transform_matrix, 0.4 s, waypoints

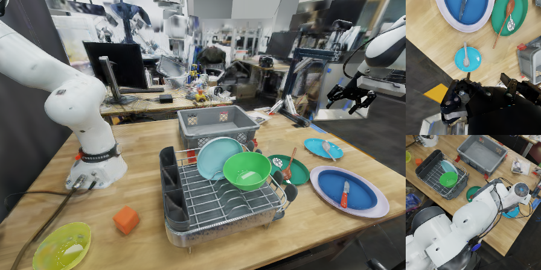R 639 -192 240, 23 2 -97, 53 83 15, 87. Camera 170 565 528, 81 -24 -54, -27 -96 2
matrix: -0.815 0.532 0.231 0.639 0.552 0.834 0.025 -0.192 -0.179 0.148 -0.973 0.240; gripper: 0.087

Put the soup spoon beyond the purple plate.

matrix: -0.843 0.538 -0.004 0.599 0.538 0.843 0.000 -0.229 0.003 -0.002 -1.000 0.095; gripper: 0.088
